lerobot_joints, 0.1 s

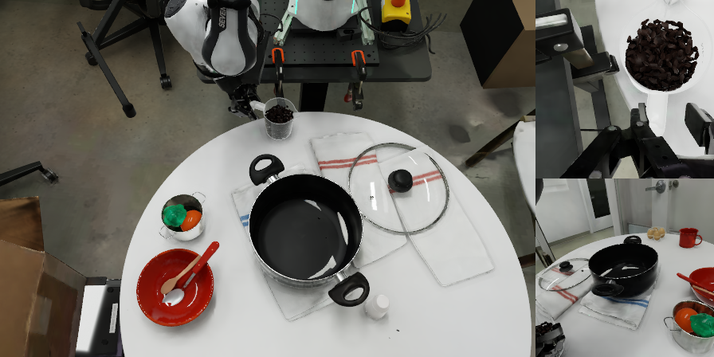R joints -40 25 -2 -150 53 151 9, 259 -183 77, 9 43 -90, 98 -21 0, 37. Camera 894 -162 947, -45 1 -89, 2 100 0
{"j1.pos": -39.7, "j2.pos": 24.9, "j3.pos": -1.7, "j4.pos": -150.1, "j5.pos": 53.1, "j6.pos": 151.4, "j7.pos": 8.6, "grip.pos": 44}

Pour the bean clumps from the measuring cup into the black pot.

{"j1.pos": -39.7, "j2.pos": 25.4, "j3.pos": -1.3, "j4.pos": -150.1, "j5.pos": 53.6, "j6.pos": 152.0, "j7.pos": 8.1, "grip.pos": 45}
